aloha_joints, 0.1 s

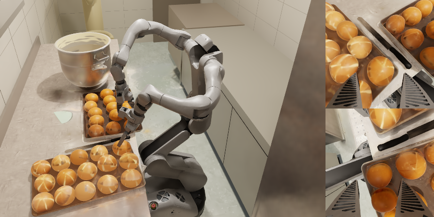R joints 34 -18 -130 -88 94 -60 32, 203 -80 116, -13 6 -99, 90 -40 -15, 111. L joints 10 63 74 -112 -101 69 18, 286 147 114, 32 -28 -91, -67 -75 0, 119. Base. Camera 511 1461 1227, -28 -78 -56, -94 33 0
[0.167, 1.092, 1.285, -1.955, -1.763, 1.207, 0.319, 0.99, 0.590, -0.314, -2.277, -1.541, 1.646, -1.056, 0.562, 0.93, 0.000, 0.000, 0.000]

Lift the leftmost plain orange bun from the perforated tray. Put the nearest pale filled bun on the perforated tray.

[0.135, 1.093, 1.358, -1.955, -1.759, 1.177, 0.306, 0.99, 0.589, -0.303, -2.300, -1.539, 1.667, -1.038, 0.560, 0.92, 0.000, 0.000, 0.000]
